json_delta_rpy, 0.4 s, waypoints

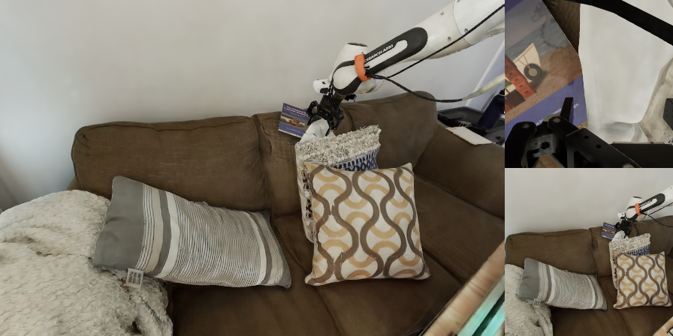R 765 -50 538, 20 5 -98, -93 -29 -20, 87. Camera 144 674 947, 69 -45 -57, -51 -86 5

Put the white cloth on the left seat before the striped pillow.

{"arm": {"position": {"x": 0.0, "y": -1.6, "z": -0.2}, "rotation": {"roll": -0.5, "pitch": -0.2, "yaw": -0.7}}}
